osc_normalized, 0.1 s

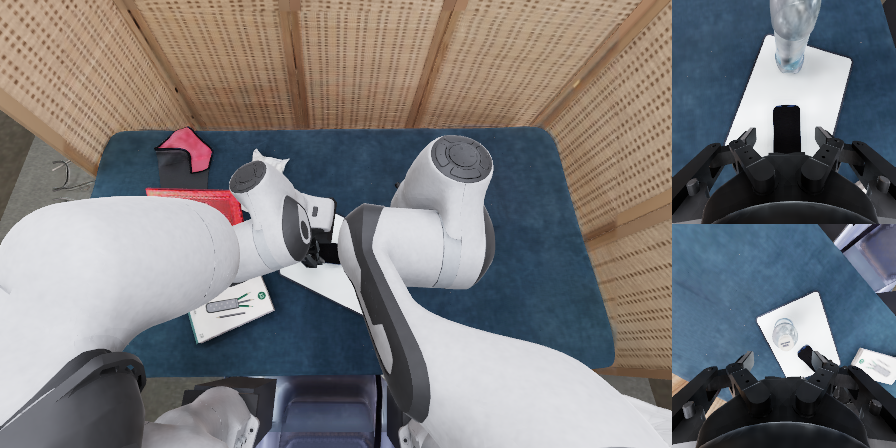R 387 -117 219, 6 5 -100, -68 73 0, 85. L 407 38 88, -2 -34 -94, -100 7 -1, 85. Camera 155 -5 857, 37 2 -93, 5 -100 0

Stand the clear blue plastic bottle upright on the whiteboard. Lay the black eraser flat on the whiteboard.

[-0.001, -0.001, 0.002, 0.000, 0.000, 0.000, -1.00, 0.000, 0.000, 0.000, 0.000, 0.000, 0.000, -1.00]
